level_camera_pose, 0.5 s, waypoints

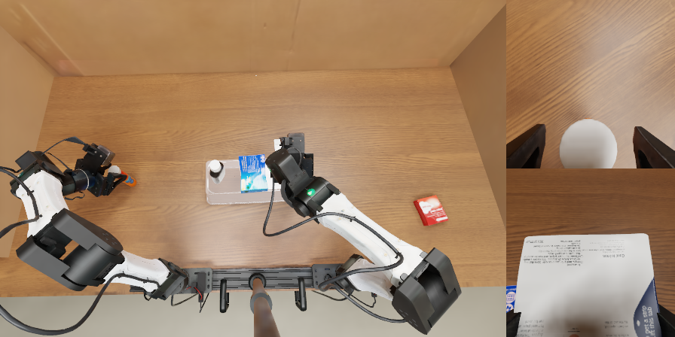R 104 737 284, 1 69 72, 100 -4 3, 71. L -417 783 254, 36 80 48, 82 -2 -57, 61. Camera 912, 0 95 32, 100 0 0
R526684321501569572600496503071 L396696314536580548582498443061

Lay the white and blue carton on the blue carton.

R506678316498564577600499503068 L396696314536580548582498443060
